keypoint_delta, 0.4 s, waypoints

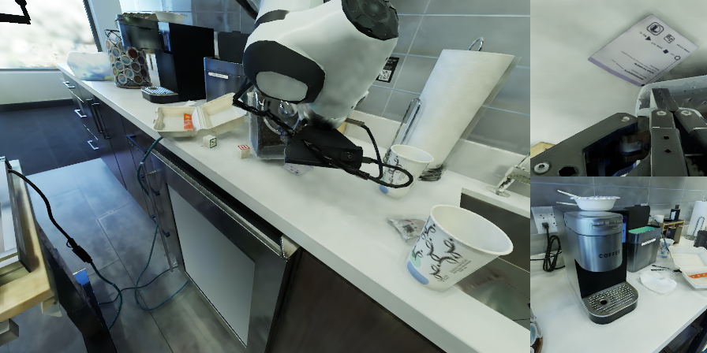R 118 229 487, 3 77 64, -100 -1 6, 0. Camera 298, 5 55 84, 100 -9 0

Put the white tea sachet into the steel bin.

R509553533499507493499507492
